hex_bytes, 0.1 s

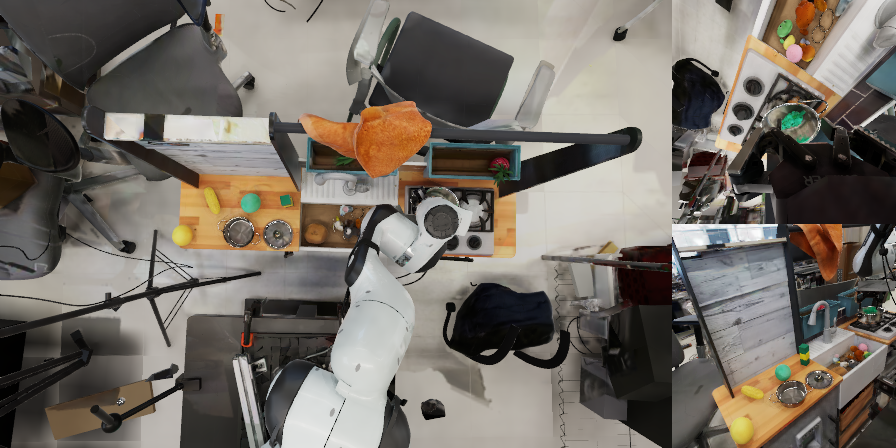R 282 1002 101, 19 97 18, -49 -6 87, 72. Camera 1123, 1 100 5, 100 -1 0

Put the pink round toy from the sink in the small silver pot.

8AD8078228187FD8C02ED
